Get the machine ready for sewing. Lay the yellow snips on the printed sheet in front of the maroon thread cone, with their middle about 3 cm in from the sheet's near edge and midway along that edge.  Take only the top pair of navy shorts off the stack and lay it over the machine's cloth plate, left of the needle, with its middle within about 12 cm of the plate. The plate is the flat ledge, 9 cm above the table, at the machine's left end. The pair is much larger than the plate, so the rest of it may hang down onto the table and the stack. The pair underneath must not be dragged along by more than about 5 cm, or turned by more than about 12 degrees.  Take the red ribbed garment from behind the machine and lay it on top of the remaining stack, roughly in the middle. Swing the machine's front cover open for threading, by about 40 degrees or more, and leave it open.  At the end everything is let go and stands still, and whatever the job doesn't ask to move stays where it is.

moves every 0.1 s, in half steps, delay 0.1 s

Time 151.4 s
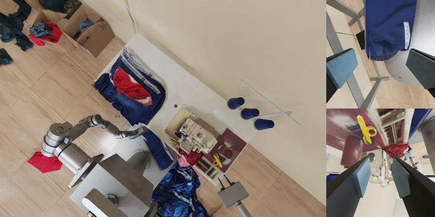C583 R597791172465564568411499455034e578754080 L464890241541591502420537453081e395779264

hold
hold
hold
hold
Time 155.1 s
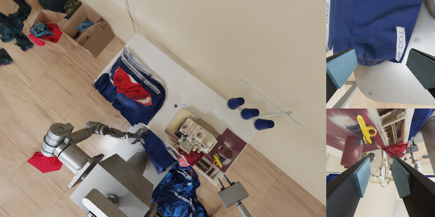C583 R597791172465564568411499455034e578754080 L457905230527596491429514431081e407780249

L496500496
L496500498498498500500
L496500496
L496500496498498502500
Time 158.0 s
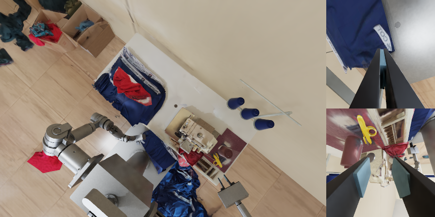C583 R597791172465564568411499455034e578754080 L452900228523597496404522485000e416774256

L498504498514536497500
L500504498514536497500
L498504498514534499500
L498504498514534499500
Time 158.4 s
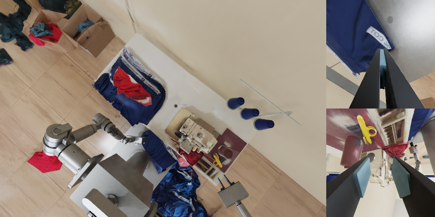C583 R597791172465564568411499455034e578754080 L451901227523597500404523513000e419773252

L498504498514534499500
L498504498514534499500
L500502498508520499500e492506495
L500502498506518498500e488508499
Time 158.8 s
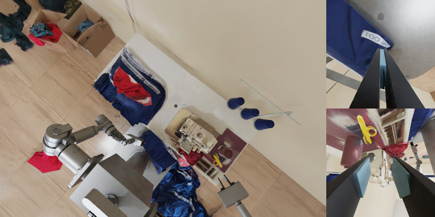C583 R597791172465564568411499455034e578754080 L452901227525597504410522538000e421773248

L496504500510526499500
L498504500508522501500
L498504498508520501500
L498504498512526499500
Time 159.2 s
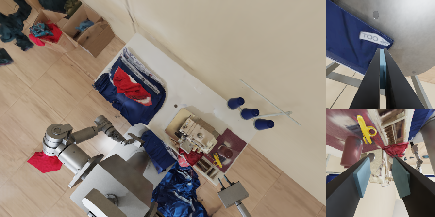C583 R597791172465564568411499455034e578754080 L451902227527596506418519553000e420774247

L498502498508522499500e490506495
L498502498508522499500e488508499
L496504502512526499500
L498504498508520499500
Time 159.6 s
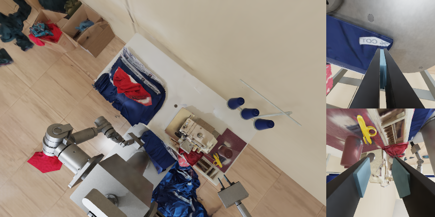C583 R597791172465564568411499455034e578754080 L451903227529595508429516569000e419775245

L500502498508520499500
L498504500512528499500
L498502498508522501500e488508497
L498500498502508500500e488506505
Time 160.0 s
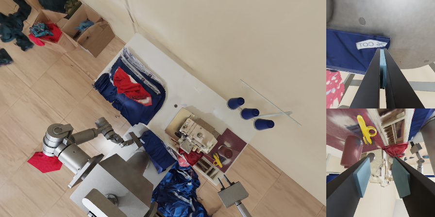C583 R597791172465564568411499455034e578754080 L451903226531595509444510582000e419775243

hold
hold
hold
hold
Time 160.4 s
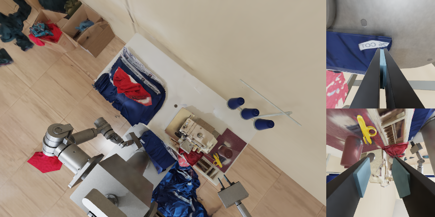C583 R597791172465564568411499455034e578754080 L451903226532594509444511582000e418776243

L500502500
L502504500
L502506500
L500506498
L500504498
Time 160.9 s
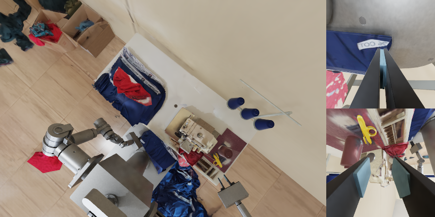C583 R597791172465564568411499455034e578754080 L452904226532594510444511582000e417777242

L502504498
L502504500e480510496
L500504500e478510498
L498506500
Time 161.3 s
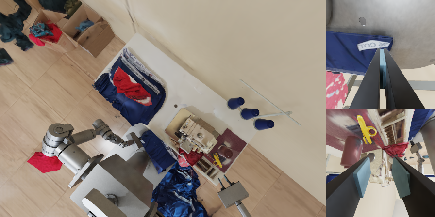C583 R597791172465564568411499455034e578754080 L452905226532594509445510583000e415778241

L500506498
L502506498
L502504500
L500504500
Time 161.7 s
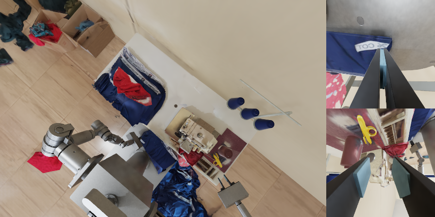C583 R597791172465564568411499455034e578754080 L452906226532594510444510582000e413779240

L500504498
L500504498
L502506498e483508489
L502506498e481508486
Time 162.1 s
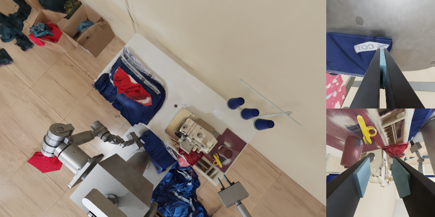C583 R597791172465564568411499455034e578754080 L453907226532594510445510583000e412780238

L498504498
L500504500
L502504500
L502504500
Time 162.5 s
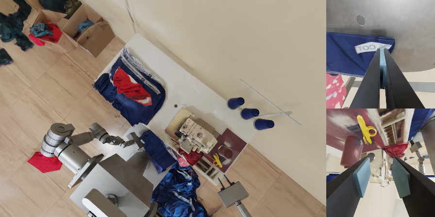C583 R597791172465564568411499455034e578754080 L453908226532594510444511582000e409781236

L500504498
L500506498
L500506498e478508470
L500504498
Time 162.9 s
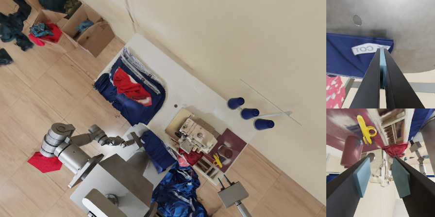C583 R597791172465564568411499455034e578754080 L452909226532594510444510582000e407782232

L498504498
L500504500
L502504500
L504504500
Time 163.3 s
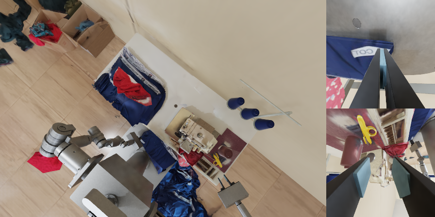C583 R597791172465564568411499455034e578754080 L452910226531595509444510582000e405783228

L506504502
L504504500
hold
L504504500
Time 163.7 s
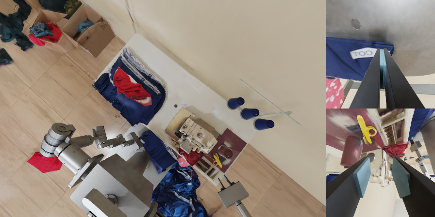C583 R597791172465564568411499455034e578754080 L452911226531595509444510582000e405783226

L504502500
L504502500
hold
L504502498
